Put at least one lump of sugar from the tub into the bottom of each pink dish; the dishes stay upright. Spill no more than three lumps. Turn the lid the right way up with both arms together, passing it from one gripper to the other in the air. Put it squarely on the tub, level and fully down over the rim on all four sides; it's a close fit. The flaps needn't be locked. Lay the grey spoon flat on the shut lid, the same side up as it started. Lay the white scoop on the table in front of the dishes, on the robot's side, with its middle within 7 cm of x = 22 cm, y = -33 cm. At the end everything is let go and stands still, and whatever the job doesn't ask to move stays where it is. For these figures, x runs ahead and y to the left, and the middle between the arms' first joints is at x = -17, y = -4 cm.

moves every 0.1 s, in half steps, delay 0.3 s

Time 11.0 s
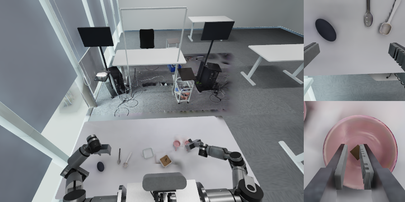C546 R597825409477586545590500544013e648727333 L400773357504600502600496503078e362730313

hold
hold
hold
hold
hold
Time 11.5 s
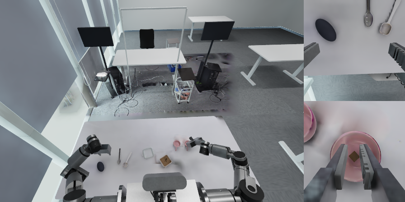C546 R597819409477586546590500544013e650724333 L400773357504600502600496503078e362730313

R398502463502468502500e473506513
R191494350508398508500e414514536
R256492373506420508500e430510528
R257478311507410514500e417508526
R327482353507432510500e439506517
R373480367505448510500e447504511
R436488425506468504500e472502507
R475494471500488502500
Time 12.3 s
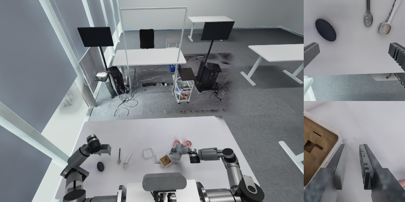C546 R540816375446581523540501591013e635726339 L400773357504600502600496503078e362730313

hold
hold
hold
hold
R504516500500502500500e500514494
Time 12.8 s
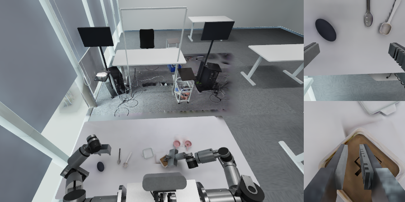C546 R528814361440579514523500597013e629726340 L400773357504600502600496503078e362730313

R512550499e499534482
R514556495498504500500e499538480
R508528494e499518490
R502506498
hold
hold
